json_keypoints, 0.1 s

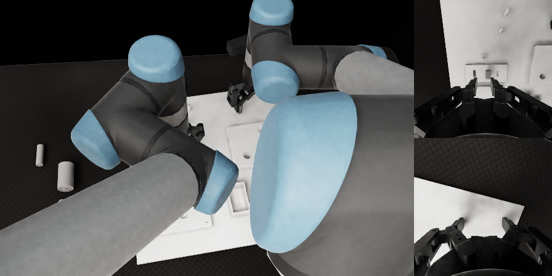R 681 -129 15, 0 0 -100, 40 -92 0, 78. L 514 59 78, 0 0 -100, 15 -99 0, 27. Camera 153 -8 760, 50 0 -87, -1 -100 0
{"right": {"points": [681.5, -129.3, 134.7, 661.8, -84.2, 14.9, 701.1, -173.6, 14.6]}, "left": {"points": [513.2, 59.4, 198.0, 517.0, 35.8, 78.0, 510.1, 82.7, 77.9]}}

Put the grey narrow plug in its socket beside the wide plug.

{"right": {"points": [681.6, -129.3, 134.8, 661.8, -84.2, 15.0, 701.1, -173.6, 14.6]}, "left": {"points": [503.1, 81.5, 216.7, 506.7, 57.8, 96.7, 499.7, 104.9, 96.7]}}
